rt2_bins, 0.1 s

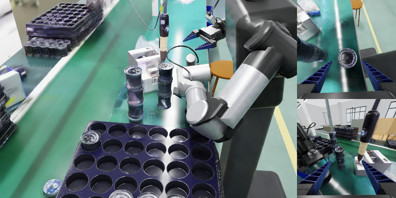R 194 -288 271, 85 49 -18, 50 -86 0, 103. L 178 -98 90, -11 -64 -76, -98 18 0, 103. Camera 295 987 838, 6 -82 -57, -100 -8 0

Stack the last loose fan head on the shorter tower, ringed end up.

0 128 128 128 128 128 128 1 126 126 120 128 128 128 0
